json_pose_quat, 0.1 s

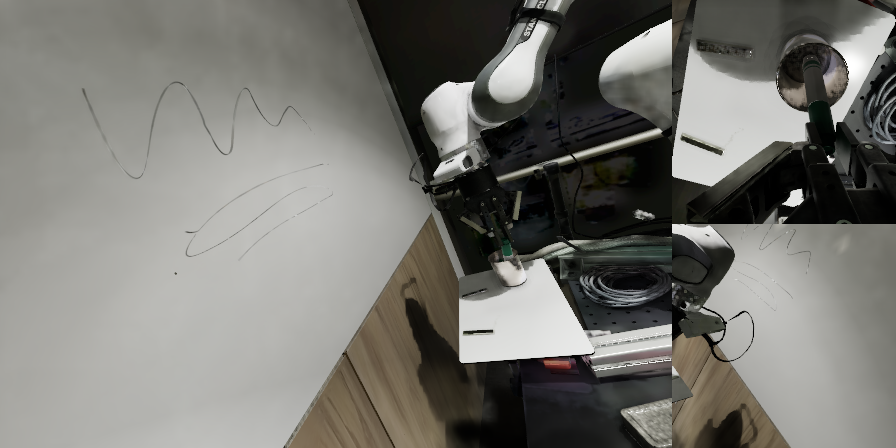R 313 -28 167, -9 11 -99, -89 -45 3, 18. Camera 225 594 462, 60 -78 -18, -76 -49 -43
{"arm": {"position": [0.313, -0.028, 0.167], "rotation": [0.025, -0.848, 0.525, 0.068], "gripper": 0.018}}

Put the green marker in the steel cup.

{"arm": {"position": [0.318, -0.034, 0.164], "rotation": [0.027, -0.851, 0.521, 0.063], "gripper": 0.000}}
